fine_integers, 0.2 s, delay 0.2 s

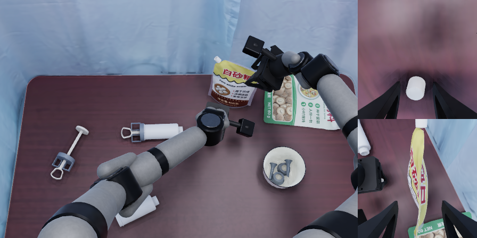R 566 -172 178, 20 54 -82, 93 -38 -2, 52. L 472 -78 17, 11 -7 -99, -96 25 -13, 38. Camera 20 24 1166, 39 0 -92, 0 -100 0
56575,-17224,17811,-22434,-14982,-6873,5228,47208,-7819,1698,-18906,24400,-1869,3758

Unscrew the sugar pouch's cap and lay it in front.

56526,-17439,17998,-22459,-14977,-6853,5353,47159,-7763,4088,-18907,24396,-1868,3843
